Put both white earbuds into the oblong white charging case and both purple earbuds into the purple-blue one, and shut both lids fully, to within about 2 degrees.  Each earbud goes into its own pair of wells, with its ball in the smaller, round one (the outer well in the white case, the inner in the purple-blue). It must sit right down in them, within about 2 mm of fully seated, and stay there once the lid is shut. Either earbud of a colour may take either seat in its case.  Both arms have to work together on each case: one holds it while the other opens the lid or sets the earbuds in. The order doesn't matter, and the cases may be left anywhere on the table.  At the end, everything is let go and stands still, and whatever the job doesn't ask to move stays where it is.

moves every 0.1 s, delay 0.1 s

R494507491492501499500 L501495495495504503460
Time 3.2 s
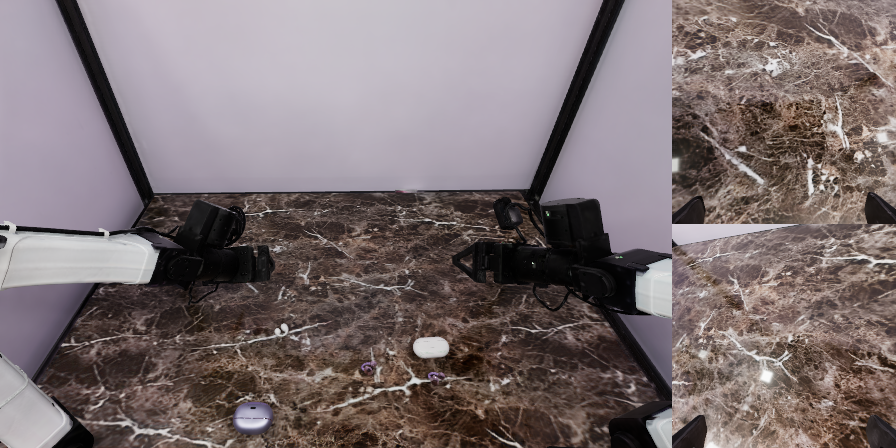C539 R564626379451557566587536534095 L457643390527573563596476487095

R487514482484501497500 L502490489490508506460
R481520474477502494500 L503483486486512509464
R478518473475503492500 L506478484485515509488
R480515474476505490500 L504481480482517510493
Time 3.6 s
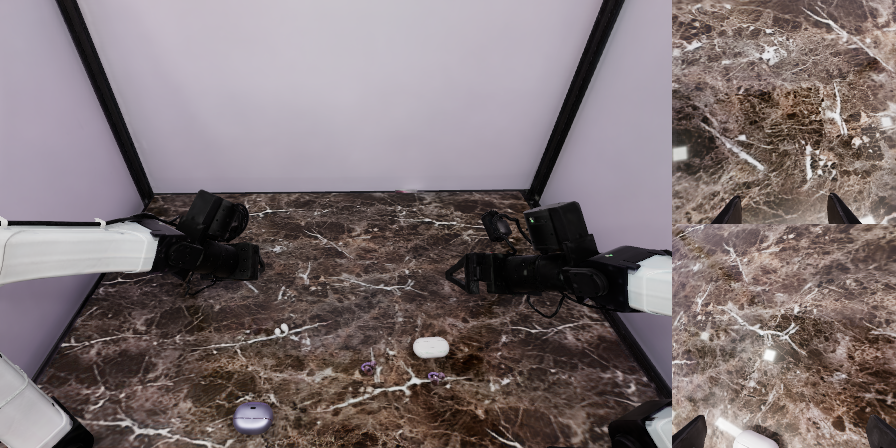C539 R560632373452568555588538530095 L457640388526579555596479484048

R483517472477507487500 L502488474479517511500
R484519470478508484500 L500491472477517511500
R485520469479509481500 L498491470477517510500
R486520469482509478500 L498488469476517509500
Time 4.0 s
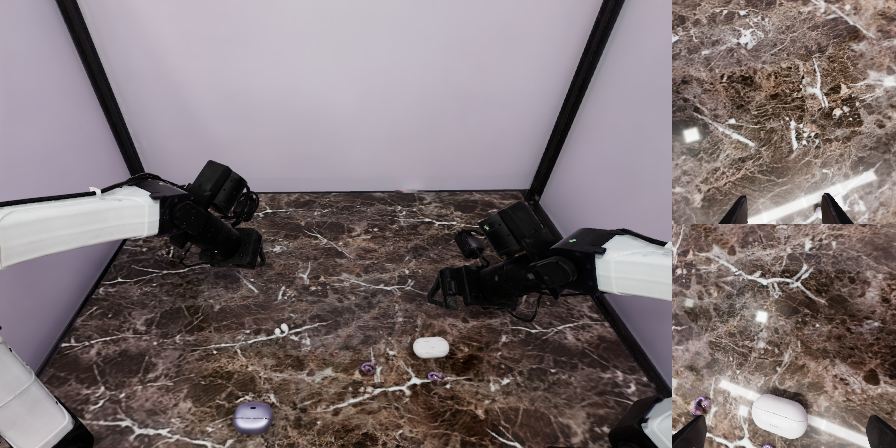C539 R552639363462585537592533520095 L460633384526589538595483473045

R488518471485509478500 L497488470477517508500
R495512479491508482500 L496491475481513506500
R498508483495508483500 L495493476483511505500
R499505487498507484500 L495494477484509504500
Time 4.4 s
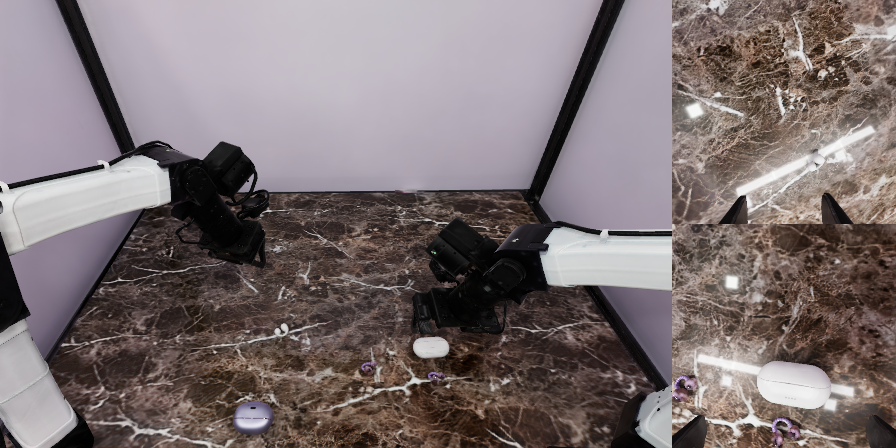C539 R546646354480595522598517513095 L461629378524595519592484463045

R495503488499505485500 L497491481486509502500
R495503490499504487500 L498491485488508501500
R499501494500504489500 L497493487490506501500
R501497498501504492500 L498492487490506501500
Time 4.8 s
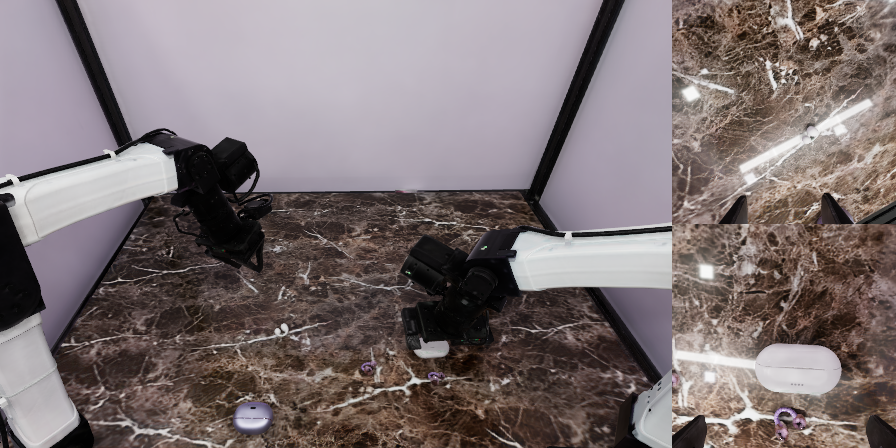C539 R543650349494598518599505510095 L460627374522597506589482458045

R502494501502503495500 L499492488490506500500
R502493502503502496500 L499490488490506500500
R501492503503501497500 L499490488490506500500
R500492503503501497500 L498490487489506500500
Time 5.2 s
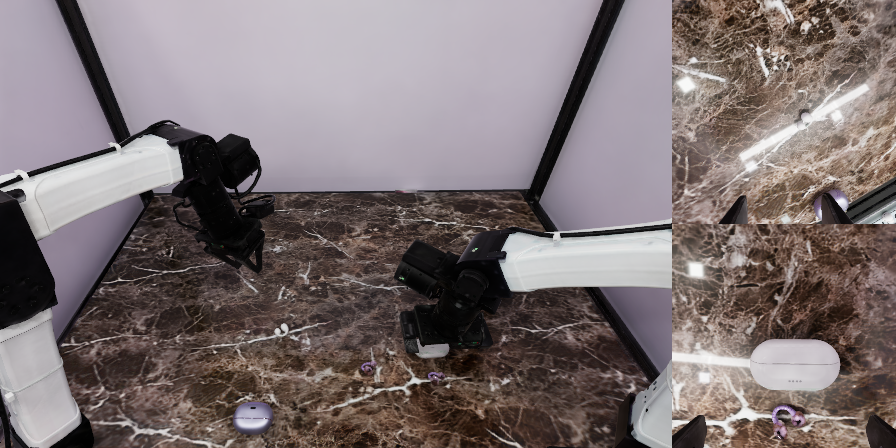C539 R544651348497598518600502508095 L461625372521598498587480456045

R500492503503501497500 L498492488490505500500
R499494503502500498500 L498494489492504500500
R501497501 L498496491494502500500
R502500500 L498496493496502499500
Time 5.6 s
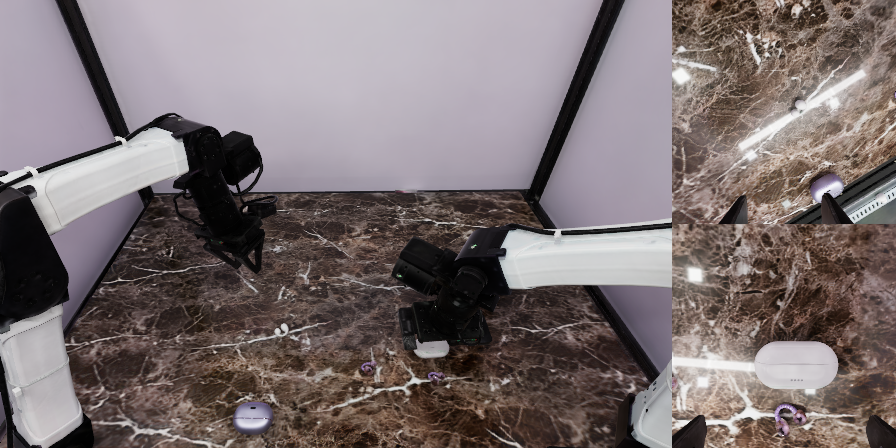C539 R543649349498598520600500508095 L460624370520598492586478454045

L499496496497501499500
L500496497497501499500
L500496497497501499500
L500497497
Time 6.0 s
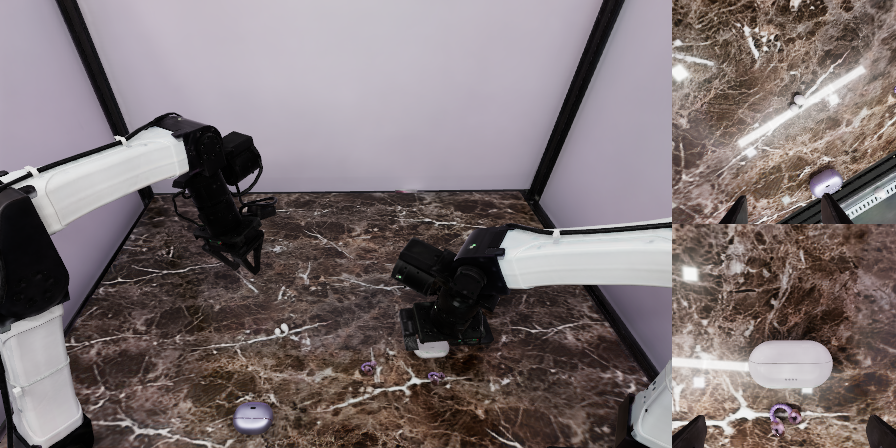C539 R544649349499598520600499508095 L460624370520598491586478454045

L499499498
hold
hold
hold
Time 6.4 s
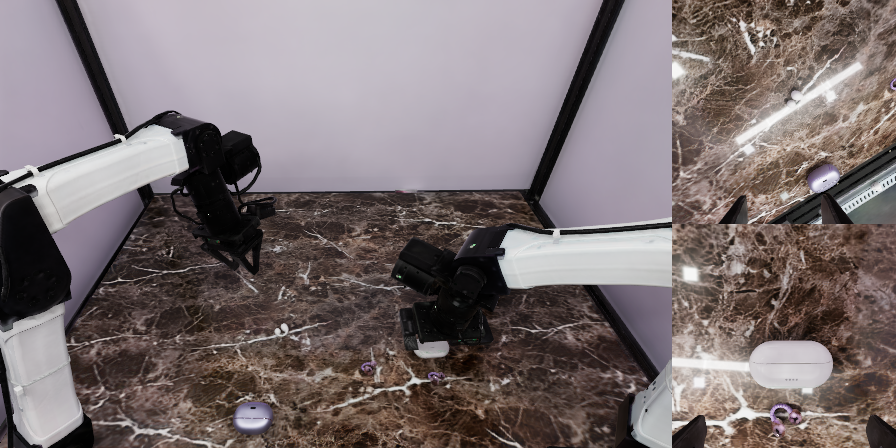C539 R544649349499598520600499508095 L460623369521597488586476454045

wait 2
R501510504501500501500
R502517507501501502500
R503523510
R506527508
R506525507
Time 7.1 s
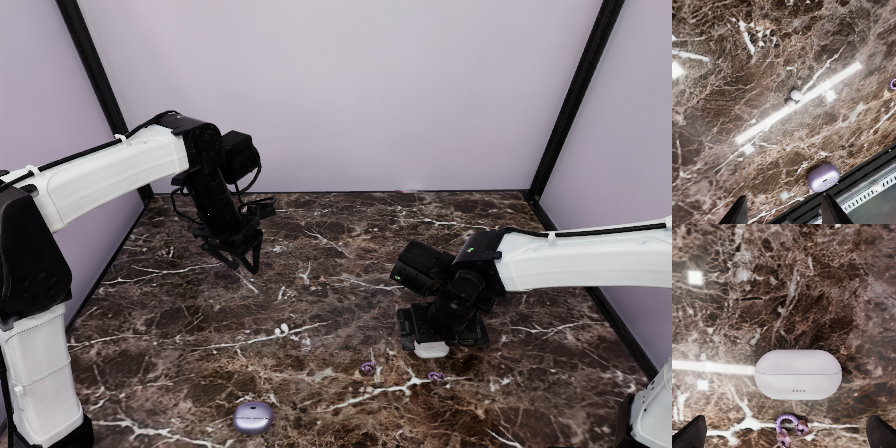C539 R543652351498598521600501507095 L460623369521597488586476454045

R505521505
R504517504
R505517502
R505517501
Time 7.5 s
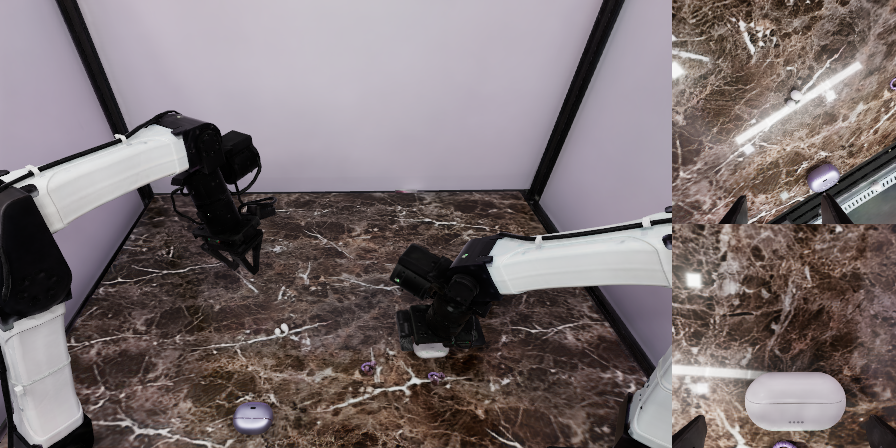C539 R543655353497597522600501507095 L460623369521597488586476454045

R506518500
R506518499
R507515499
R507512498
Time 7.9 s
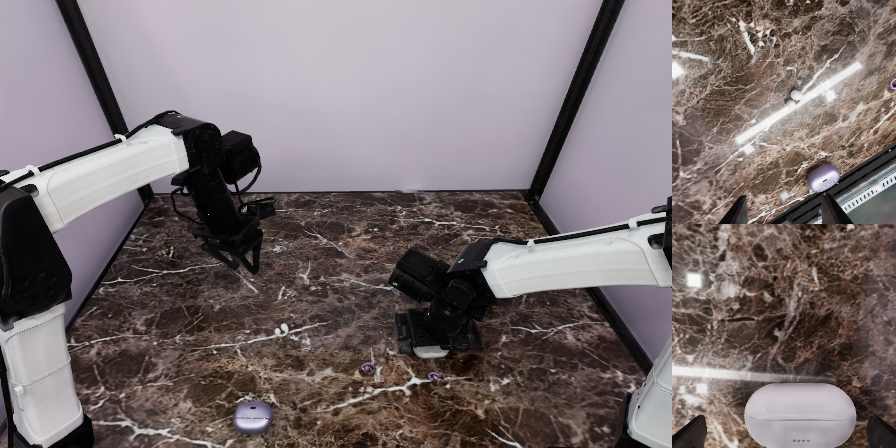C539 R543659353497597522600501507095 L460623369521597488586476454045

R507509498498500500494
R507509498498500500494
R507509497498500500488
R507509496498500499488
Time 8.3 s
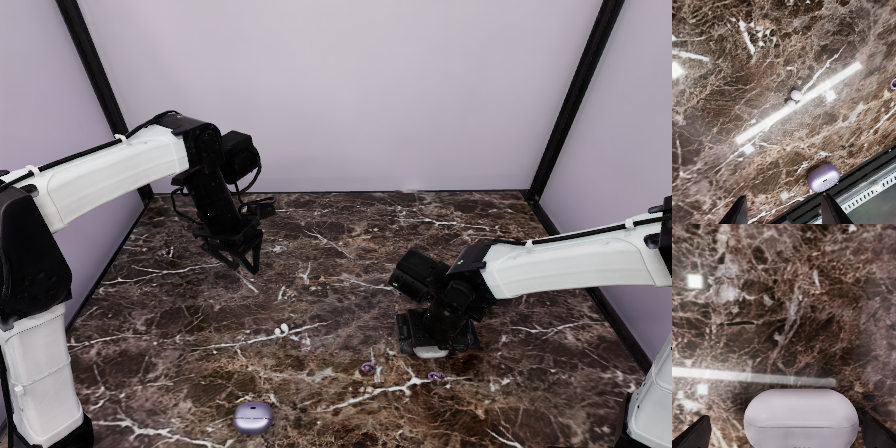C539 R543659354497597523600502507087 L460623369521597488586476454045

R506507496498500499488
R502503498498500500488
R500502499499500501488
R500501499499500501488
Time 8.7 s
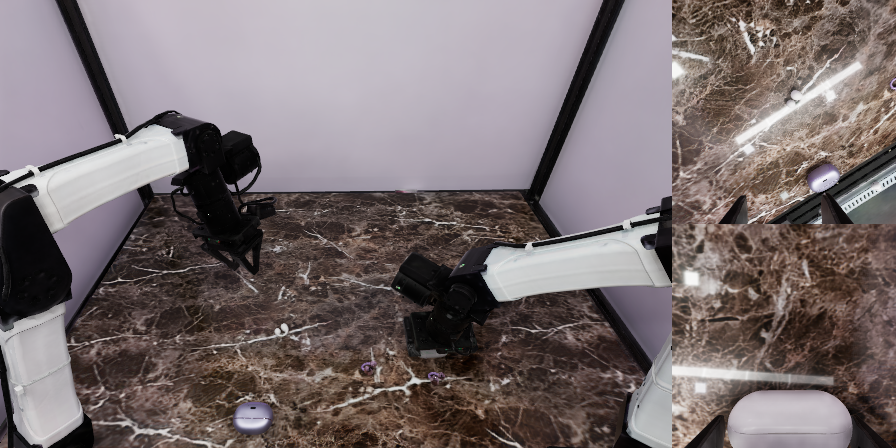C539 R544661353498598521600501507069 L460623369521597488586476454045

R500501499500500500488
R500501499500500500494
R500501499500500500494
R501501499500500500494
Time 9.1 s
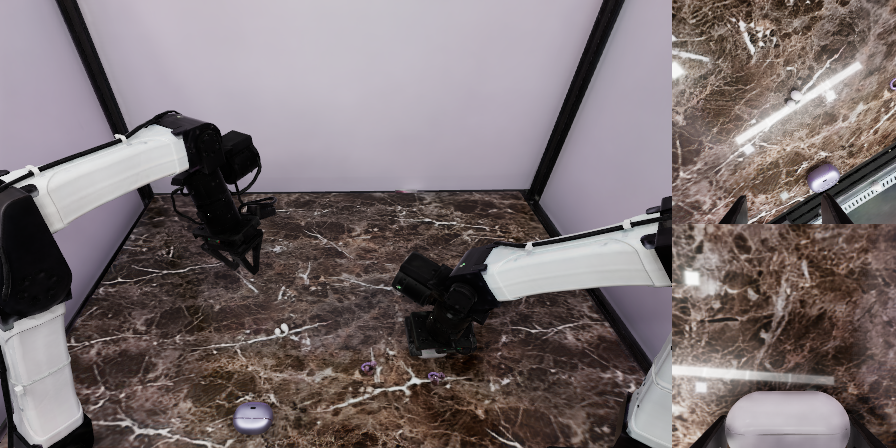C539 R544661353498598521600501507068 L460623369521597488585476454045

R501501499500500500504
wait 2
R498486500500499501500
R496470500501498502500
R484465502505493506500
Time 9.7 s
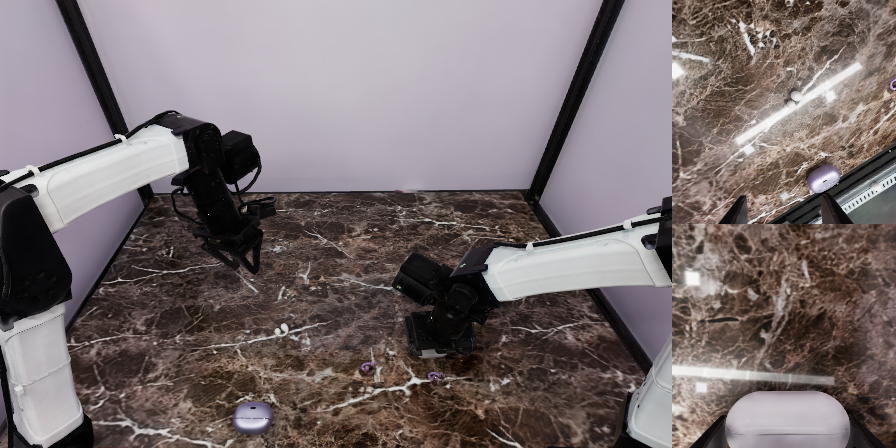C539 R545661353497598521600501507068 L460623369521597488585476454045

R470461505510489511500
R458463509514485515500
R449468510517482518500
R446471512518482519500
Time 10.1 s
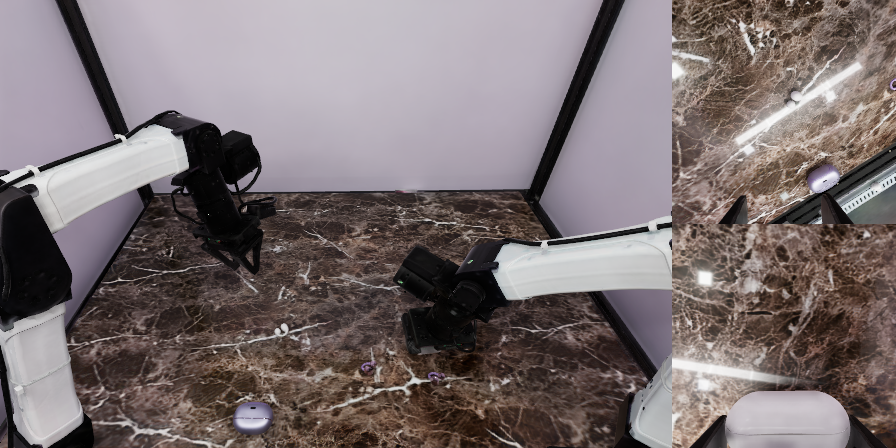C539 R538655353487596526598508518068 L460623369521597488585476454045

R447473512519482519500
R447473511520482519500
R446472510521482519500
R445470511522483520500
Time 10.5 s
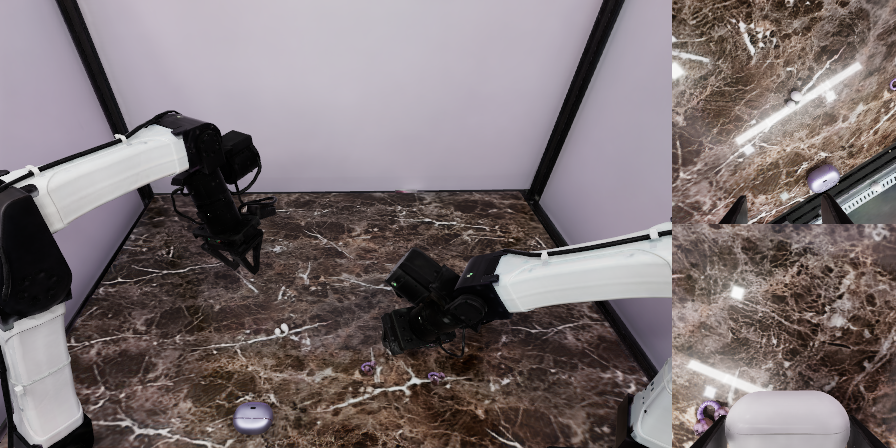C539 R527653354470589535592517536068 L460623369521597488585476454045

R444468511523483521500
R443469511523484521500
R443470511524484520500
R443471510524484520500
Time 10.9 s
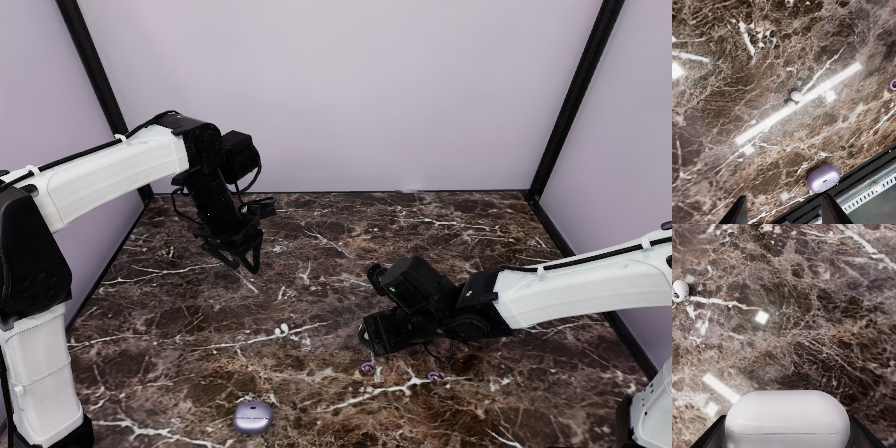C539 R514649356451576543582523553068 L460623369521597488585476454045

R443470509524485520500
R443467509525485521500
R442464509525486521500
R443463508526486522500
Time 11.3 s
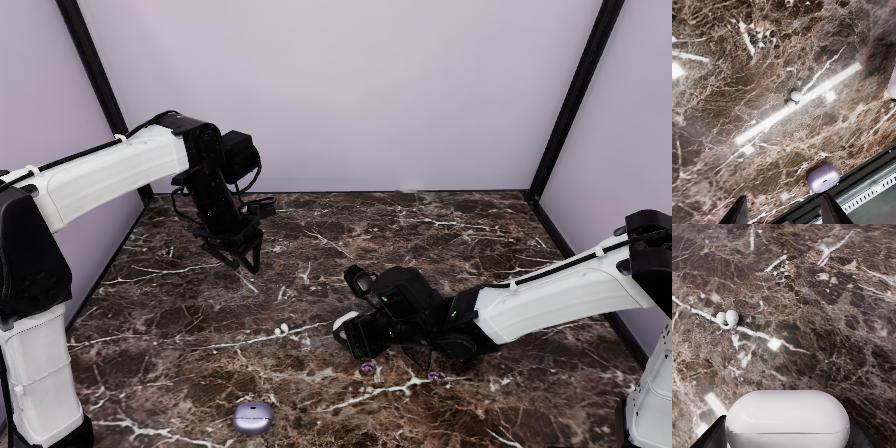C539 R502648358436561548571521568068 L460623369521597488585476454045

R444461507526487522500
R443458506527487523500
R441453506528488524500
R439447506529488526500
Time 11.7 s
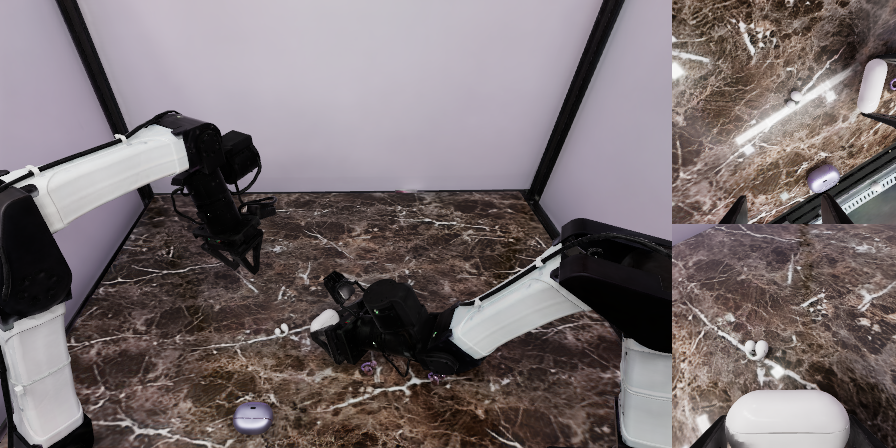C539 R493650359427547549561515578068 L460623369521597488585476454045

R449444506524492524500
R451442505524492524500
R451442505522493523500
R448445507522493523500
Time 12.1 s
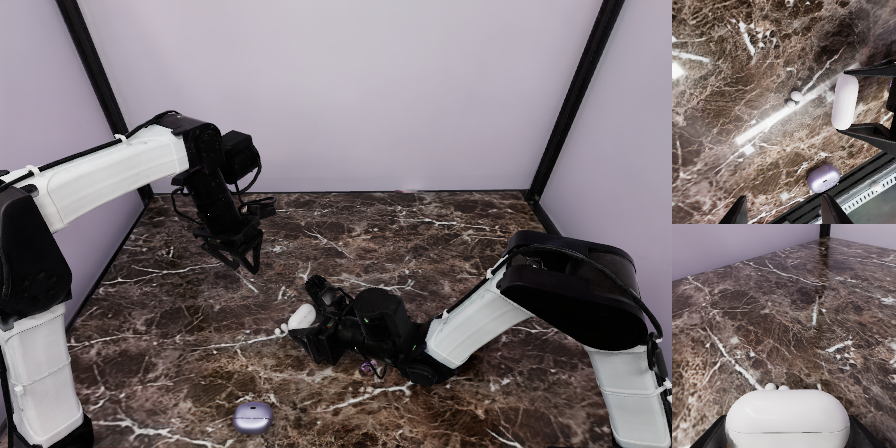C539 R482647361418529549553507584068 L460623369521597488585476454045

R452451505519494520500
R466456501515495516500
R471457501511497514500
R473458502508497512500
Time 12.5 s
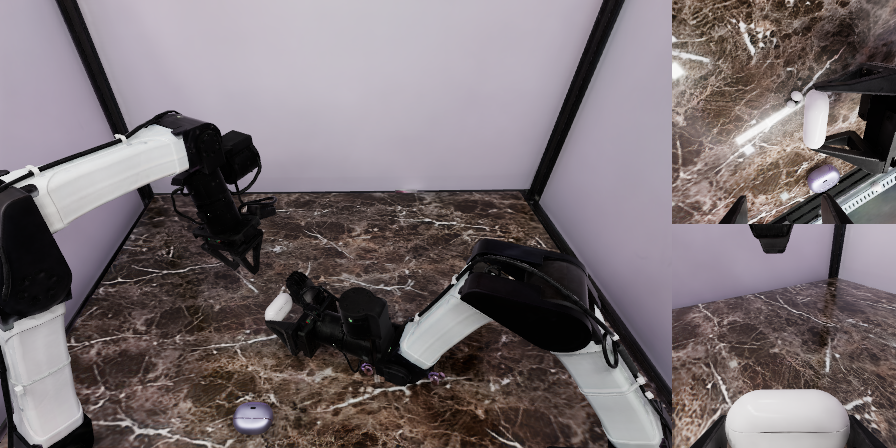C539 R472643364413514548549501587068 L460623369521597488585476454045

R472461503507498511500
R474466502505498510500
R478472501504498508500
R480475501503498507500
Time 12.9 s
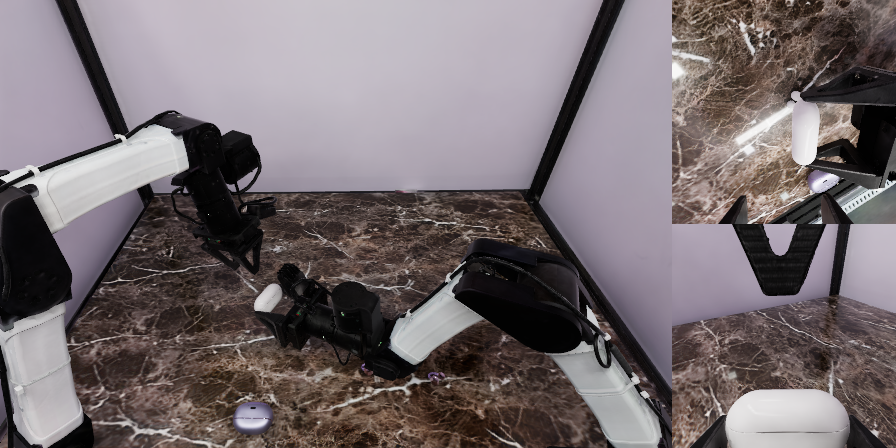C539 R467639366413508548548500588068 L460623369521597488586476454045

R480476500503498506500
R480476501503499506500
R481477501503499506500
R484478499503499505500
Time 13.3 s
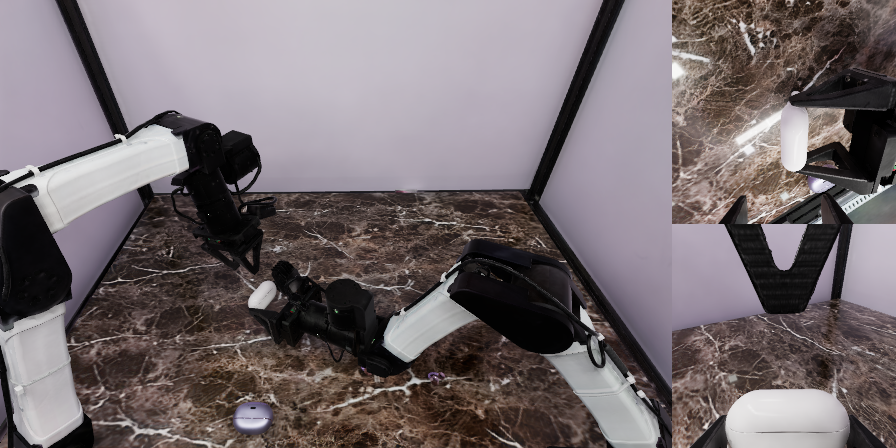C539 R465638367412507548548500588068 L460623369521597488586476454045

R487479498503499505500
R488478497503499505500
R488477497503499506500
R488477497503499506500
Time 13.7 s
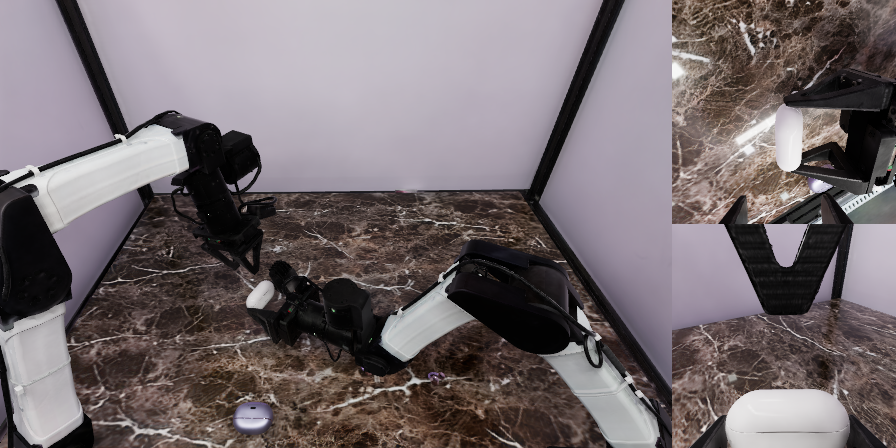C539 R464638367412507548548500588068 L460623369521597488586476454045

R490479497502499505500
R494486497502499504500
R498493498
R500495500
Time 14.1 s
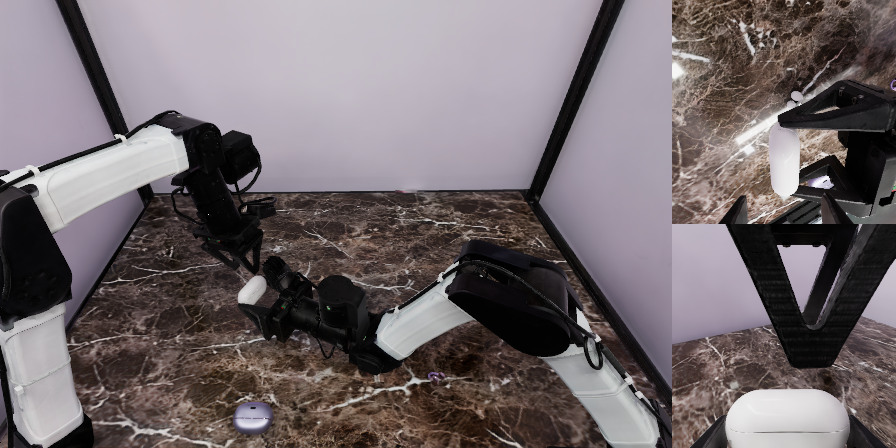C539 R461634366412503547547500588068 L460623369521597488586476454045

R500495501
R500495501
R500495501
R500496501
R500497501
hold
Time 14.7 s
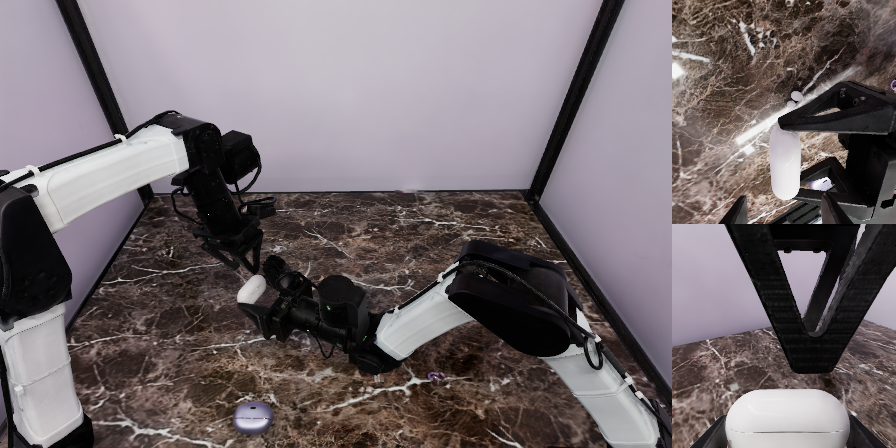C539 R461633366412502547547500588068 L460623369521597488586476454045

hold
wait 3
L501505498
L502510498501499500500
L503514497
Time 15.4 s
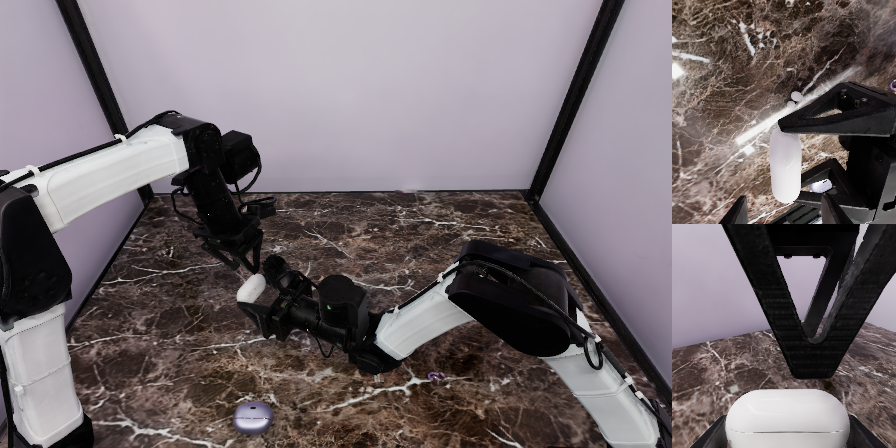C539 R461633366412501547547500588068 L460624370521597489585476454045

L502515496
L503510496
L503507497
L502507497
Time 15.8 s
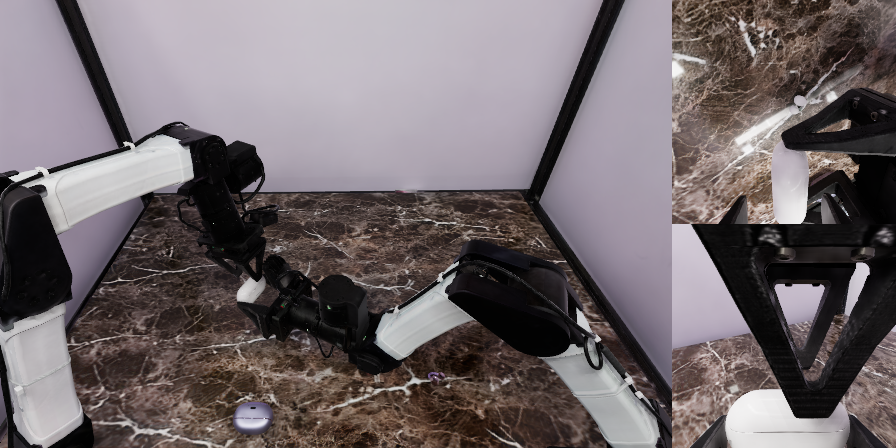C539 R461633366412501547547500588068 L461629369520597488586477455045

L502507496
L501505496
L501502496
L500499496
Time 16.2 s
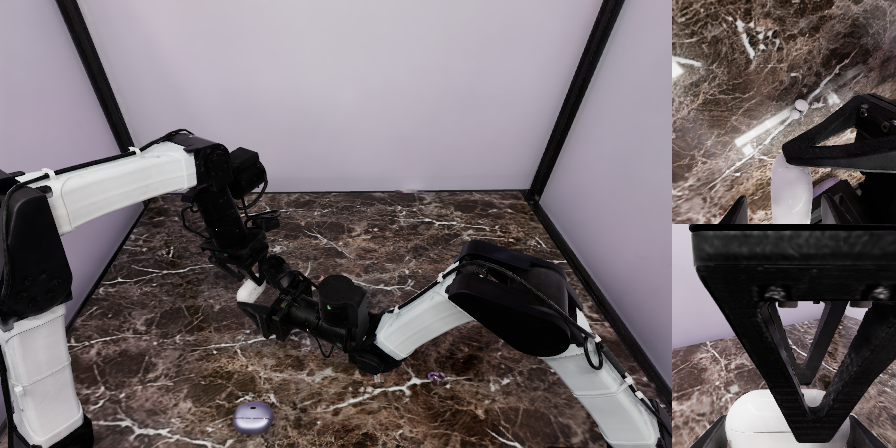C539 R461633366412501547547500588068 L461631369520597488586477455045

L500498496
L499498495
L499497496
L499495497
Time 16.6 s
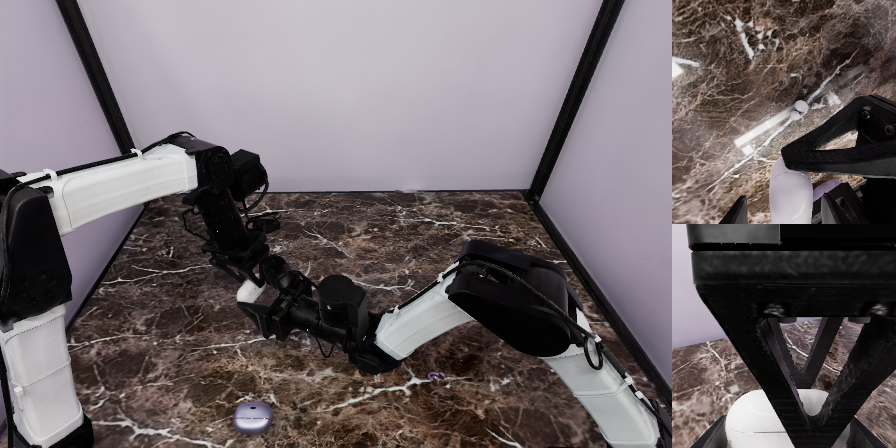C539 R461633366412501547547500588068 L462632369520597488586477455045

L500495499
L500497500
hold
hold
